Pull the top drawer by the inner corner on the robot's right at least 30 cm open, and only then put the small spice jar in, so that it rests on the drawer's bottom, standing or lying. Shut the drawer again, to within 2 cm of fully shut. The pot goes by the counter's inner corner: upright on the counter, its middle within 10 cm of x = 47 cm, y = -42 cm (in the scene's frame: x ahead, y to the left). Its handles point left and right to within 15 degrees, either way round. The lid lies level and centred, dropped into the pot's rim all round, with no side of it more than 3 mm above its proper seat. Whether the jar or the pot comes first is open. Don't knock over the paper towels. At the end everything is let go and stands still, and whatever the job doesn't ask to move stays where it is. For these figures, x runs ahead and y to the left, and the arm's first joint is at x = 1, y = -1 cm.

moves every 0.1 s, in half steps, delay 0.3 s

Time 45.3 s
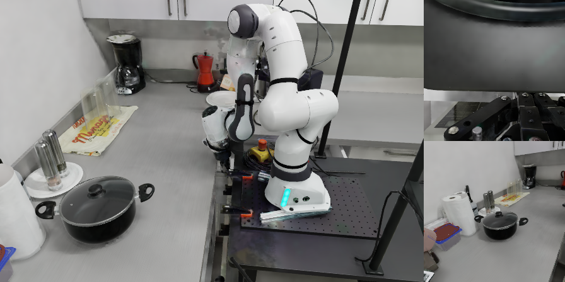C532 R521724526527596502490505401000e539556520

R534520669514500490500
R549524665509500487500
R563528657507500486500
R572532649512504482500
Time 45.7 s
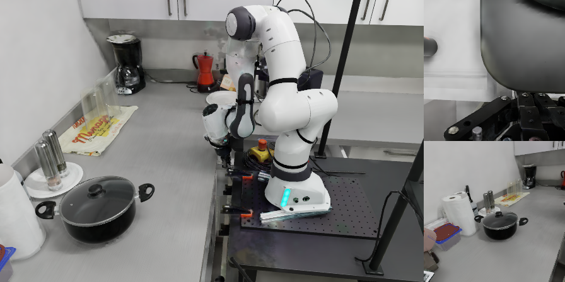C532 R523725546529595511489515402000e539557521

R572534641519506482500
R565534634528506483500
R557534631537506484500
R550532627545514487500
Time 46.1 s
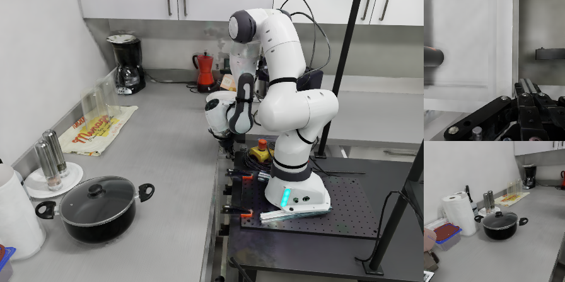C532 R531726563534593516487521403001e540561524

R545530621552520491500
R534528604554532502500
R529526586556540513500
R525526572556546520500
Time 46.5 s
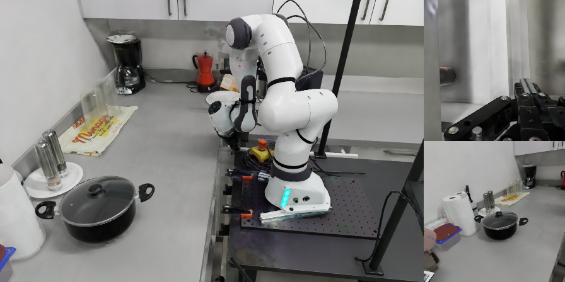C532 R538728578540587530482539410001e538566527

R525524560556548525500
R522524553554548527500
R522524550556548528500
R521522552556550528500
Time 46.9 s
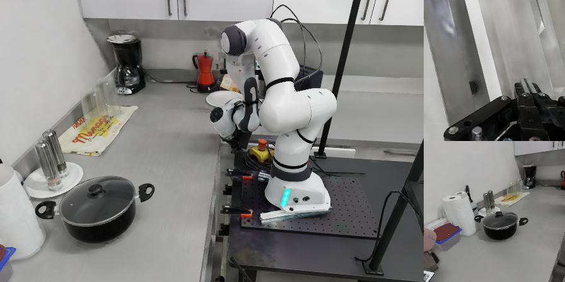C532 R541729588541580543459559430001e535570528

R521522552556550528500
R520522554555548529500
R521522552555548529500
R522522550552546527500
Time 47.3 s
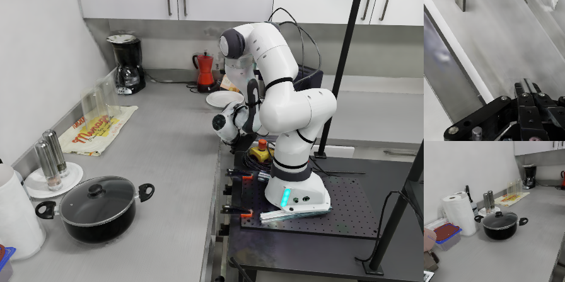C532 R543730592541574553434565462001e534573529

R522522546548542525500
R519522539538532518500
R519522532529524514500
R517522525519514508500
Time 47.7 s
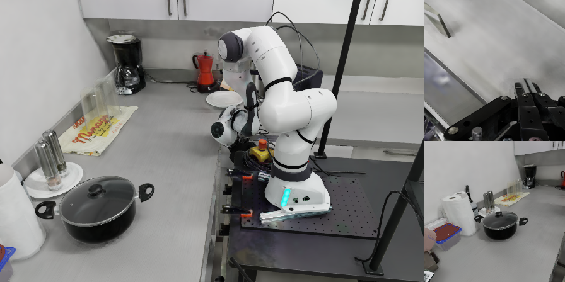C532 R544731597545565561419559497001e532577530

R516520520509508504500
R515520517504504501500
R514518514
R514518512
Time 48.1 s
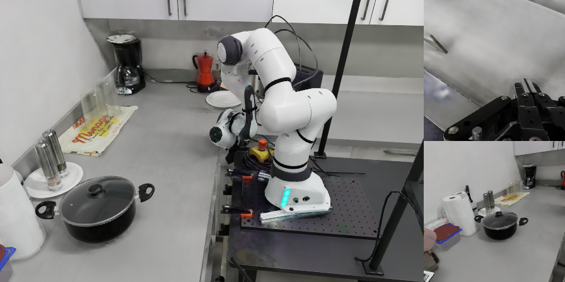C532 R545731599547561564416552512001e532579531

R514518512
R512518511
R508514510
R504508508
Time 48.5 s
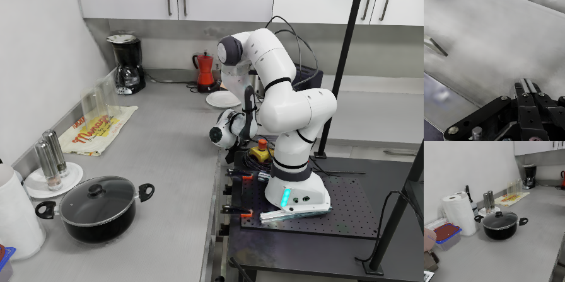C532 R546732600547561564416552513001e532580531

R499502504
hold
R497496498
R495496497
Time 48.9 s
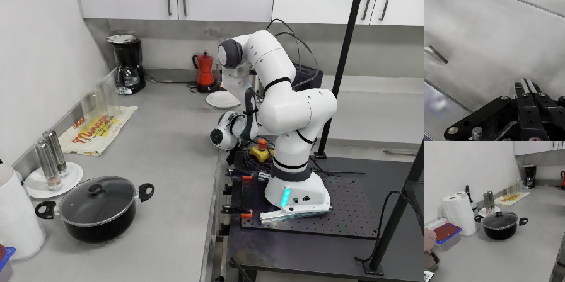C532 R547734601548560564416553514001e532583532

R495496497
R495496497
R495496497
R495496497
R495496497
R495496497
R497496498
R498496496
R501496496
R503498495
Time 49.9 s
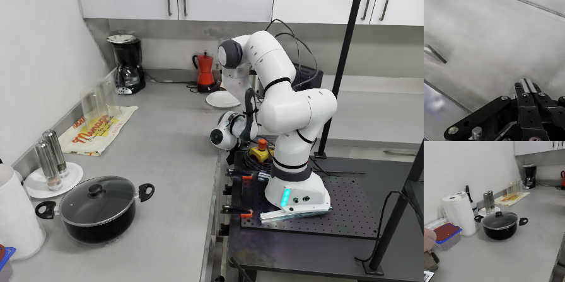C532 R547734602548560564416553513001e532583532

R503498495
R505498496
R500494486488498497524
R497490476477494494524
R491484456459490490521
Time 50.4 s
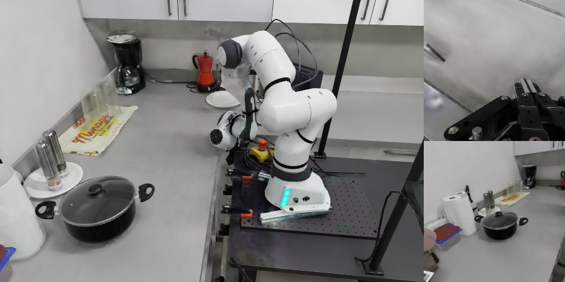C532 R546734602547560564416553513001e532582532

R488476439444486487512
R480460425431484488500
R474444416427484490500
R462406412438490502500
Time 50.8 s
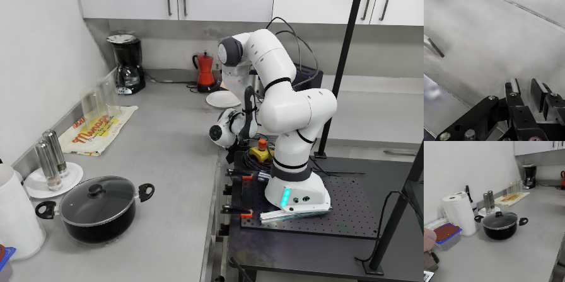C532 R544733598547568557418558498024e534578531

R449376411451494513500
R439352407461500519500
R435336402466502523500
R422340393472504520500
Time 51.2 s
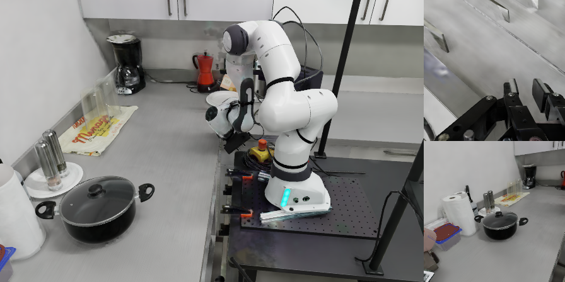C532 R537723588544582536420554474024e539565526

R411346385476506518500
R394364377483506511500
R386380371487508506500
R380392370490508501500
